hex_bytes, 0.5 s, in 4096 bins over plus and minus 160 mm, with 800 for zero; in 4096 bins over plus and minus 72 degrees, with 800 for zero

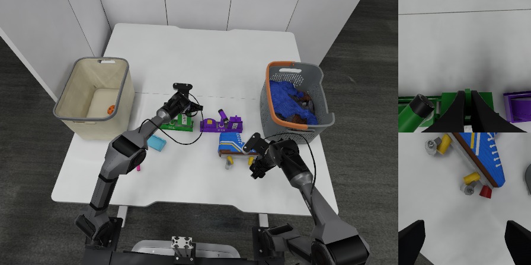R 251 767 333, 3 96 29, 65 -24 72, 82. L -43 841 622, 5 85 52, 100 0 -9, 5. Camera 973, 2 86 51, 100 -2 0

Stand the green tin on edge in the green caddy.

8008008008008008002D57C87F38A2800800800FFF
